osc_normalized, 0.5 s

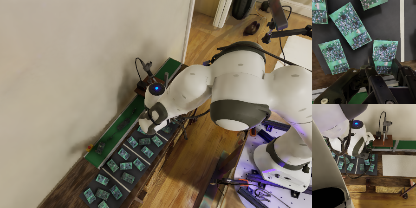R 591 44 46, 16 -4 -99, 29 96 0, 31. Camera 311 430 993, 27 -43 -86, -85 -53 0

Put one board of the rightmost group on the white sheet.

[-0.124, -0.427, 0.084, -0.006, -0.002, -0.296, 1.00]
